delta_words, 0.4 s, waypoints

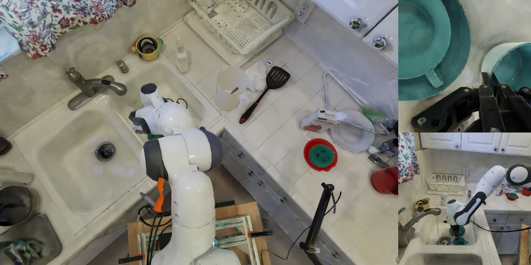R -214 1144 356, -2 98 -20, -35 -20 -92, 5. Camera 1003, 0 96 28, 100 0 0

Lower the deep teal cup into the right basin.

R tipaway 0 open 14
